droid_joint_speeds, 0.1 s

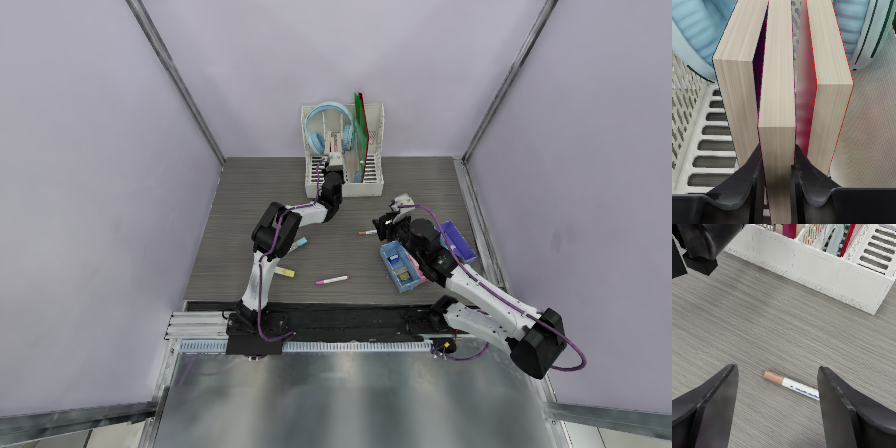R joints 39 51 34 5 9 2, 279 -116 237, 85 48 -20, 49 -87 0, 49. L joints -34 131 86 45 -36 -1, 570 41 160, 100 3 0, 3 -100 2, 12. Camera -167 10 966, 50 2 -86, 0 -100 -3

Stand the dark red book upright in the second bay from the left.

[0.00, 0.00, 0.00, 0.00, 0.00, 0.00, 0.44, 0.00, 0.01, 0.00, 0.02, 0.00, 0.00, 1.00]
